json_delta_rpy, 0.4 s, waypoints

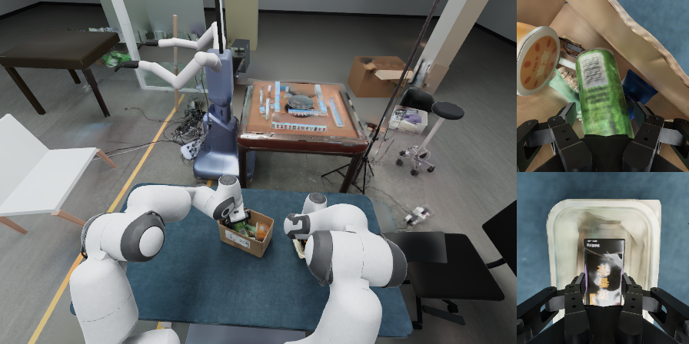R 547 -287 44, 0 -1 -100, -29 96 -1, 43. L 567 47 92, -1 -8 -100, -38 92 -7, 71. Camera -46 -66 1125, 69 2 -73, 6 -100 3

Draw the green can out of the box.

{"right": {"position": {"x": 0.0, "y": -0.1, "z": 0.0}, "rotation": {"roll": 0.3, "pitch": 0.3, "yaw": -0.8}, "grip": 0.03}, "left": {"position": {"x": 1.1, "y": 0.0, "z": -1.4}, "rotation": {"roll": -0.1, "pitch": -0.4, "yaw": 0.1}, "grip": 0.83}}
